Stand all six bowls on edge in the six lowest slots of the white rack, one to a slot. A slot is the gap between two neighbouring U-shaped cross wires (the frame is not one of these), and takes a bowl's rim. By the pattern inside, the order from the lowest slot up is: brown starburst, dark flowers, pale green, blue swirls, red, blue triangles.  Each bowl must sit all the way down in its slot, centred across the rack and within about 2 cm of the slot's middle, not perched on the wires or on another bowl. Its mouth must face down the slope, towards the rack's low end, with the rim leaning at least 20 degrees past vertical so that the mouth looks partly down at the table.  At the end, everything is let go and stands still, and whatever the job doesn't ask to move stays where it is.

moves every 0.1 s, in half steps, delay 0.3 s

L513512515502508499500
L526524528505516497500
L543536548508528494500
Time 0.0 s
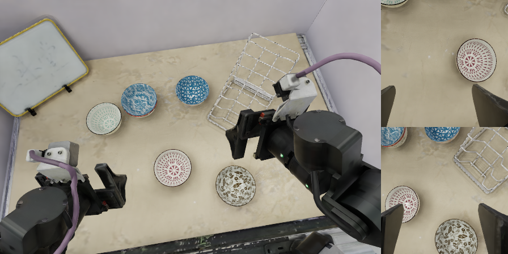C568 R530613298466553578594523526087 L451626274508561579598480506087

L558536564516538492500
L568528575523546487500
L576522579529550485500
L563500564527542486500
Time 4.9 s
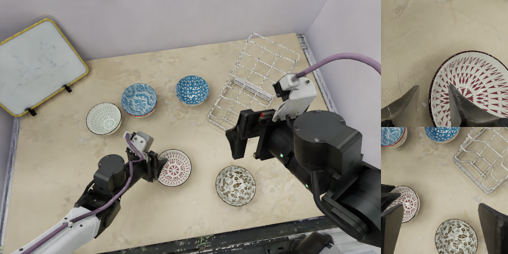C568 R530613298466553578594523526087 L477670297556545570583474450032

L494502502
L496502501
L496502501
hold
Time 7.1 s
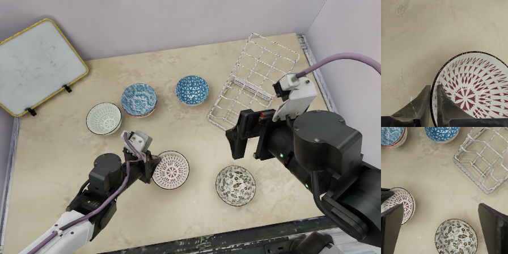C568 R530613298466553578594523526087 L476664296556547569582480447006

L560376549573528501495
L564374551575530500495
L568378546575532500495
L569384540574532503495
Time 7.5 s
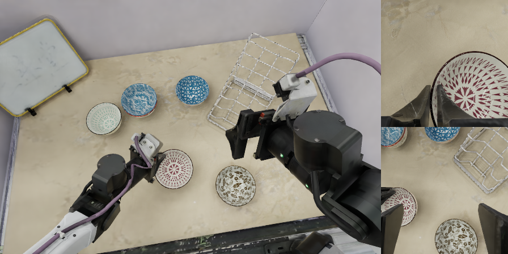C568 R530613298466553578594523526087 L480660298560539569576497435006

L568384536574532503495
L567382534576532502495
L567382532575532500495
L566382530577532499495
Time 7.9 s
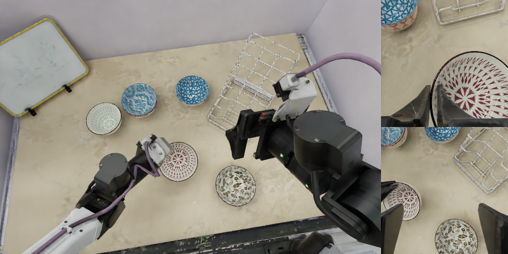C568 R530613298466553578594523526087 L486654302567528568566518427006

L567384527578532500495
L566384523578532500495
L565386521579532499495
L563386518579532499495
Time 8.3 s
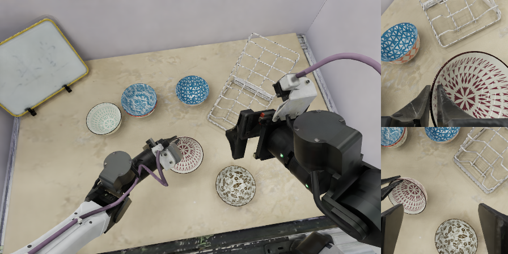C568 R530613298466553578594523526087 L492649306575517564554539426006

L563388515579532499495
L561390512579532499495
L561390507579532499495
L558394504579530499495
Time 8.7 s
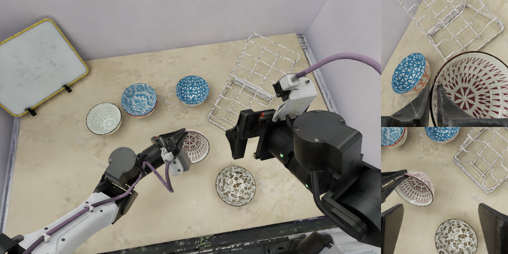C568 R530613298466553578594523526087 L499645309583507556541559431006

L557400502578530498495
L556402501578530498495
L553408500578528498495
L549410498579528499495
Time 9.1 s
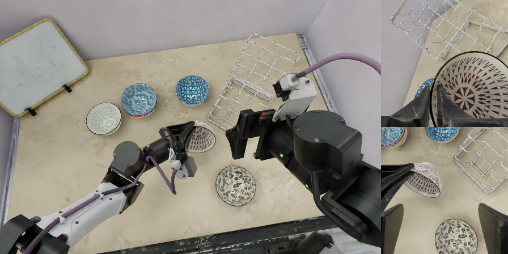C568 R530613298466553578594523526087 L505641311589499545529577443006

L547414497579526499495
L547418497578526498495
L545426496578526498495
L544434494578526498495
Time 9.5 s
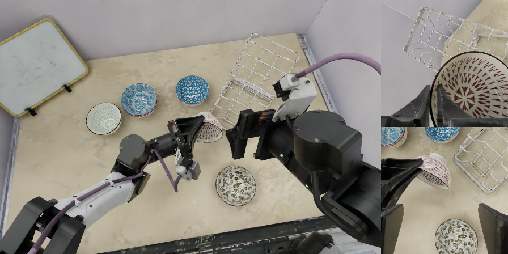C568 R530613298466553578594523526087 L512637313595493531520590461006

L543440492578526498495
L540444492578524498495
L539446493577522496495
L535450491572520495495
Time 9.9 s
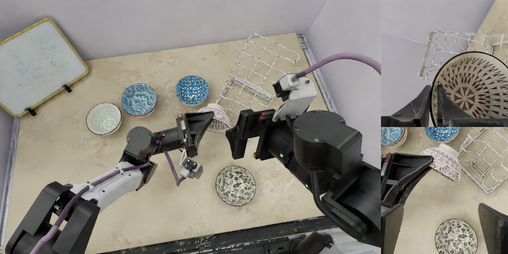C568 R530613298466553578594523526087 L518636314598490517513598483006

L528450491559516494495
L523454487552514494495
L523454487546512493495
L524458489543510492495
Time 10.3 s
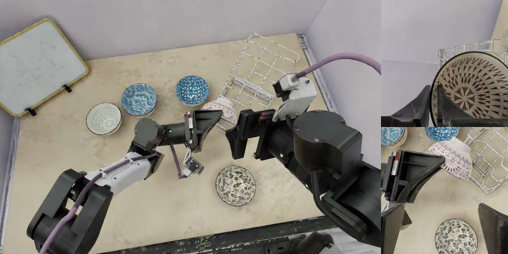C568 R530613298466553578594523526087 L523636315599490503510599506006

L520462491536508492495
L520466491534508494495
L523468491534508494495
L522466493532508493495
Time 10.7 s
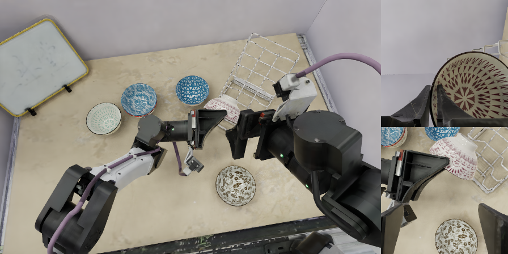C568 R530613298466553578594523526087 L525635314599490497511598518006

L519466492524504493495
L516468492520504494495
L514466493515502494495
L513466494514502493495
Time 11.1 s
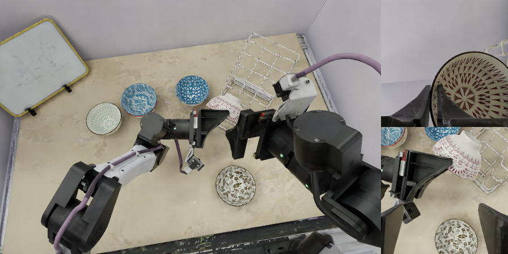C568 R530613298466553578594523526087 L526636314599490493511596526006

L513466494513502494495
L511470495513500494495
L507478496509500496495
L502486499507498496495
